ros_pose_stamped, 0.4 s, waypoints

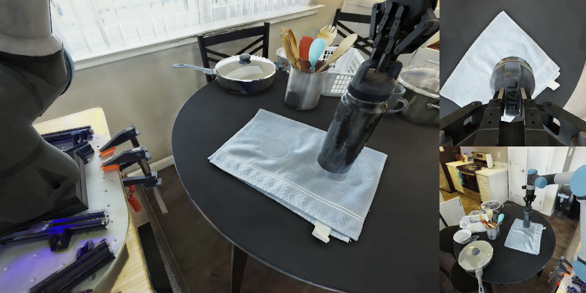R 645 -185 318, 0 0 -100, -42 -91 0, 18. Camera 206 -389 484, 32 65 -69, 88 -48 -4
pose: {position: {x: 0.6453, y: -0.1847, z: 0.3182}, orientation: {x: -0.976, y: 0.216, z: -0.001, w: 0.000}}
gripper: {position: 0.0182}

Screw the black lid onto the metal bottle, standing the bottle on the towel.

pose: {position: {x: 0.6531, y: -0.2149, z: 0.2869}, orientation: {x: -0.976, y: 0.216, z: 0.002, w: 0.000}}
gripper: {position: 0.0002}
